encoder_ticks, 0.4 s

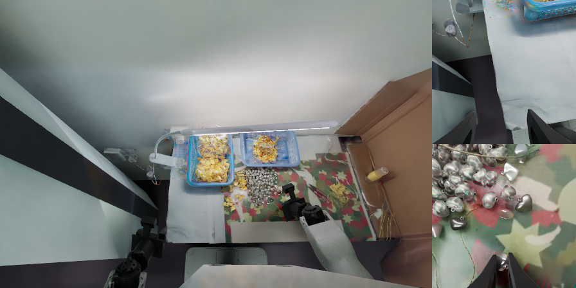R joints 21 -17 10 85 -2 -35 14, 348 -240 14, 39 18 -90, 35 -94 -3, 12. L joints -50 10 5 -113 3 23 10, 230 275 152, 63 -11 -77, -16 -99 0, 49. Torso joints -45. Base. Head 0 63. Camera 160 61 979, 45 0 -89, 1 -100 0
2288,1850,2160,3013,2027,1647,2202,12,1482,2162,2101,761,2080,2313,2157,49,-45,0,0,2048,2048,2766

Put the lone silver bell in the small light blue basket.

2296,1848,2152,3046,2031,1629,2191,6,1482,2162,2101,761,2080,2313,2157,49,-45,0,0,2048,2048,2766
